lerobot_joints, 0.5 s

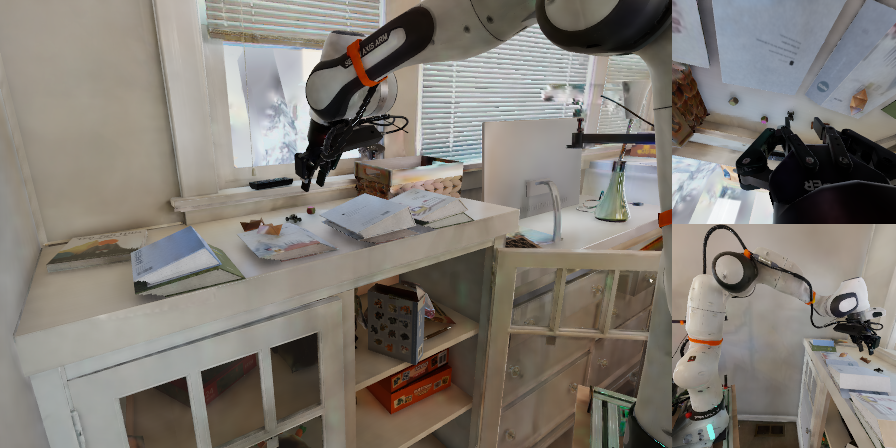R joints -2 11 -13 -101 1 138 -8, 702 -178 117, 41 -14 -90, 14 99 -9, 47. Camera 127 547 277, 55 -79 -27, -82 -57 -3
{"j1.pos": -1.7, "j2.pos": 11.0, "j3.pos": -13.0, "j4.pos": -100.9, "j5.pos": 0.5, "j6.pos": 138.0, "j7.pos": -7.8, "grip.pos": 53}

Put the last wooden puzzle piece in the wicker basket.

{"j1.pos": 3.7, "j2.pos": 11.5, "j3.pos": -7.8, "j4.pos": -99.8, "j5.pos": 0.6, "j6.pos": 130.9, "j7.pos": -5.7, "grip.pos": 54}
